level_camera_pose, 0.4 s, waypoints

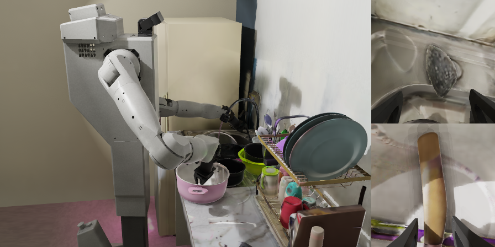R 69 865 1531, -25 96 12, 51 2 86, 37. L 386 878 2256, 68 71 20, 36 -8 -93, 75. Base. Head 0 62. Camera 906, 0 34 94, 100 0 0
R517716633475596512551502586037 L596720814568571520536492407075 B500500500 E500500

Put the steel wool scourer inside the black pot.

R519705632475596513551502586038 L603724816567571521538491408076
